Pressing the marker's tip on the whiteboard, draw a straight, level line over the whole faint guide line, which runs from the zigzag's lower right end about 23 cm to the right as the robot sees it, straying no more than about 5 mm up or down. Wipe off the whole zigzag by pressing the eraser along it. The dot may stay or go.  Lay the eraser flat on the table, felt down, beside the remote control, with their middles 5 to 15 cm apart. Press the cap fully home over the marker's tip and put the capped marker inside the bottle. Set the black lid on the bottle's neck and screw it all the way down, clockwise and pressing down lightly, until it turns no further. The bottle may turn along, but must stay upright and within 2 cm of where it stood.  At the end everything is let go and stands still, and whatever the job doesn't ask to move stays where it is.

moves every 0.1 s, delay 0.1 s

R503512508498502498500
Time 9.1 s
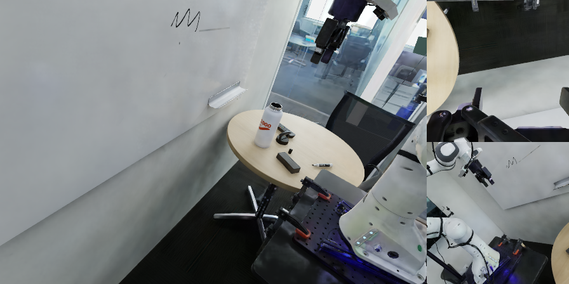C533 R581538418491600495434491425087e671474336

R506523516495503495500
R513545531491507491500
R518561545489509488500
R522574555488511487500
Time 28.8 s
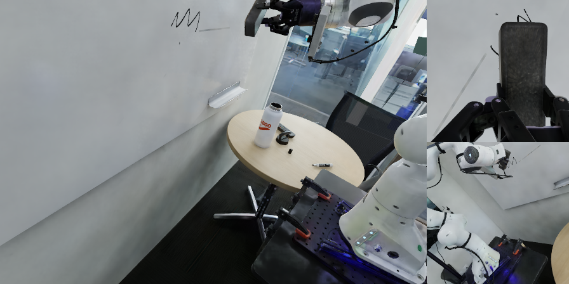C533 R535515452404521515474413459042e642467338

R497487501492502507490
R500492505494501504490
R500495506495501503490
R500495506496501503490
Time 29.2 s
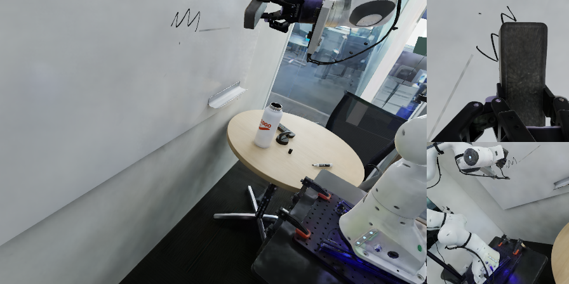C533 R535513451403518515477410462042e643467337

R500495506496501502490
R499496505497501502490
R499497505
R498498504
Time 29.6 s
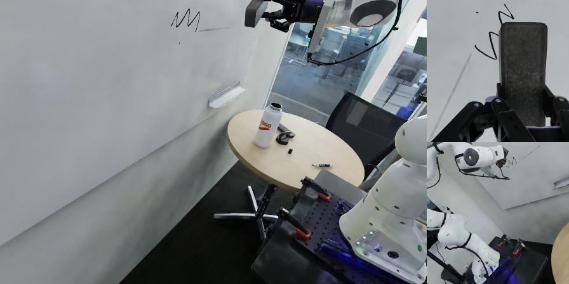C533 R535512452403517515478409465042e643467337

R498499503
R497499503
R497499503
R498499503
R499500502
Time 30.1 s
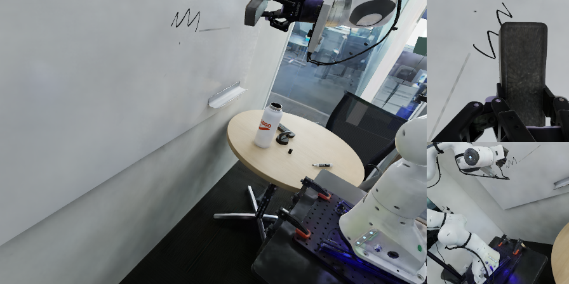C533 R535511452403517515479409465042e643467337

hold
hold
hold
hold
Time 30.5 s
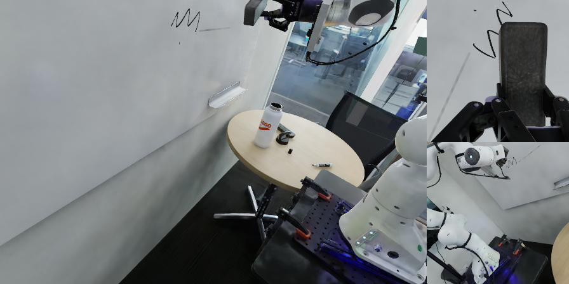C533 R534511453403517515479408466042e643467338

R488507503501502500490
R475514506501504501490
R451528512502507501490
R433541518503509500490
R425548521503509500490
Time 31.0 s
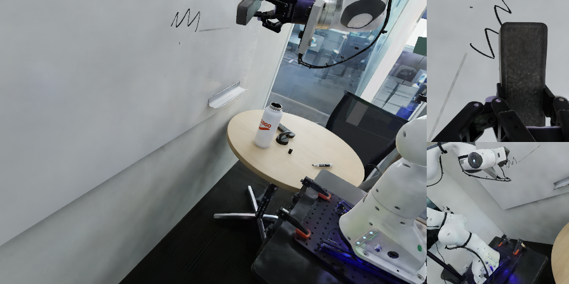C533 R525514454403512520482408467042e639466344

R424549524503509499490
R435538525503507499490
R445527525503506498490
R459515522502504497490
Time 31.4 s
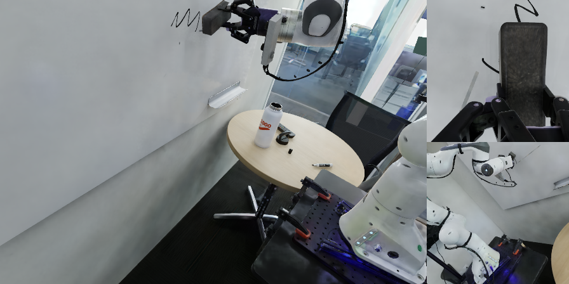C533 R505526458404510526482407467042e631465359

R469507519502503497490
R475503506502502497490
R477502495502502497490
R477503481502502497490
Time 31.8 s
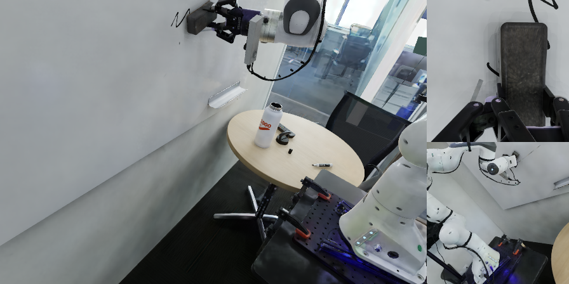C533 R498527461404510527482407467042e626466367

R476504470502502496490
R472502462503501497490
R467501455503499497490
R465500451502498498490
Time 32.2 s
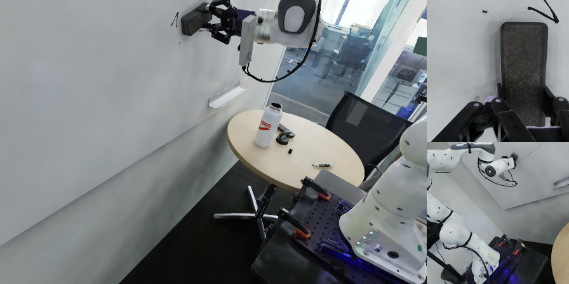C533 R494528457405511530479408468042e625466367

R464499451502498498490
R468498452502498499490
R472498454503498499490
R493497459503499498490
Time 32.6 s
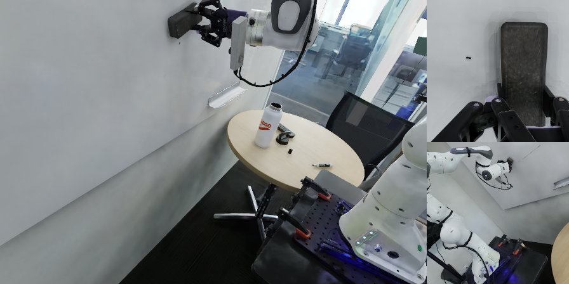C533 R485528443405511529480407468042e625466364

R514498463503499498490
R543498477503500497490
R567500489503501497490
R587499506502501498490
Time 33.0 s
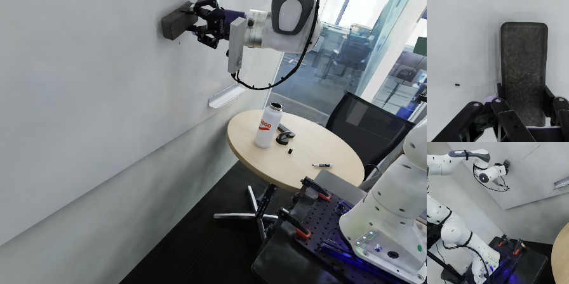C533 R486528437405511528480408467042e627465360

R597498518
R592499521
R582501518
R563503509
